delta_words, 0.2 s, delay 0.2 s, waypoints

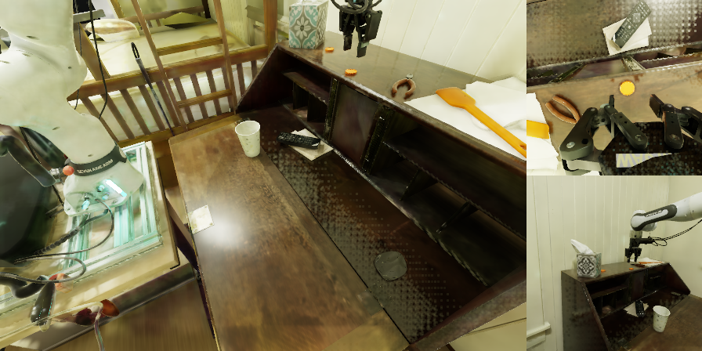R 237 210 665, 10 99 3, -28 0 96, 63. Camera 526, -6 72 69, 100 8 0

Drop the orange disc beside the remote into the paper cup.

R right 1 down 22 away 1 tipaway 0 close 1
